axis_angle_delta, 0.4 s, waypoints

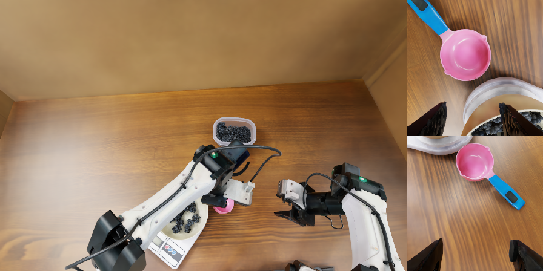R 205 -232 147, 18 65 -74, 94 -34 -7, 50. L 244 -53 141, -6 -9 -99, -96 28 3, 43. Camera 71 -4 865, 47 -2 -88, -7 -100 -1

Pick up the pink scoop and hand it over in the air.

right position: 0.9 0.2 1.4; rotation: 0.21 -0.97 0.13 4.3; gripper: 5.0
left position: -1.8 0.1 -1.5; rotation: 0.91 -0.40 0.04 5.6; gripper: 4.2
